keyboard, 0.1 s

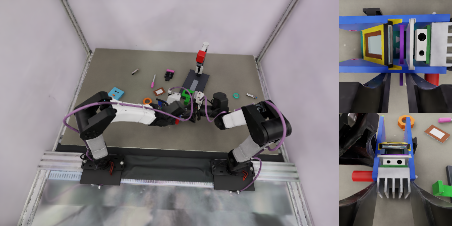R 92 797 453, -92 25 28, 29 -1 96, 49. L 12 825 436, 18 73 66, 96 2 -28, 24. Camera 869, 1 87 49, 100 -2 0

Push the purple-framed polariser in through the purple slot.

R> x14 L> s1
